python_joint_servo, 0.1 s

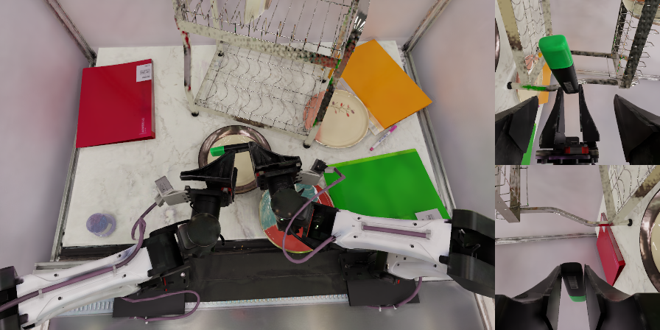R joints 68 86 39 34 60 99, 266 18 218, 98 14 -11, -11 -3 -99, 24. L joints -69 55 22 21 -61 -101, 226 80 230, 99 -13 -11, 11 -1 99, 83. Camera 7 53 815, 35 -2 -94, -4 -100 1
right.servo_j([1.182, 1.497, 0.683, 0.601, 1.051, 1.725])
right.gripper.move(0.024)
left.servo_j([-1.207, 0.952, 0.388, 0.359, -1.067, -1.757])
left.gripper.move(0.083)

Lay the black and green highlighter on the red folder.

right.servo_j([1.182, 1.490, 0.692, 0.601, 1.044, 1.721])
right.gripper.move(0.000)
left.servo_j([-1.202, 0.946, 0.386, 0.370, -1.053, -1.743])
left.gripper.move(0.084)
